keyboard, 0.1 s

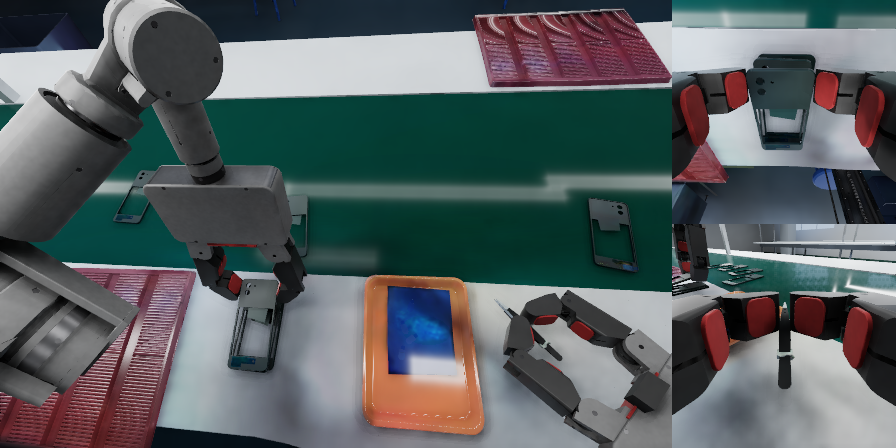R 240 547 129, -64 21 74, 76 2 65, 2. L -201 580 186, -2 97 -24, 99 -1 -12, 53. Camera 615, -8 87 49, 100 10 0

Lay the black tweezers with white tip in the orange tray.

R> a22 r1 s5 q3 x2 L> f4 s1 k1 x11
